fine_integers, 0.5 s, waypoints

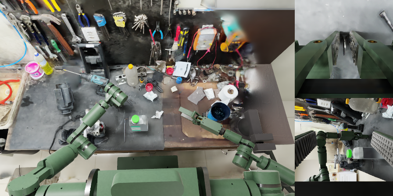R 377 -180 302, 54 81 -21, 0 -26 -97, 85. L 513 188 17, 5 1 -100, 6 -100 0, 17. Camera 69 -7 1296, 36 0 -93, -2 -100 -1
37743,-17960,30203,-17741,3995,-5284,8490,51338,18765,1742,-31338,-1012,-776,1708

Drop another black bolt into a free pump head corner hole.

37741,-17962,30199,-17754,4002,-5290,8520,51421,18894,1636,-31323,-1055,-774,0
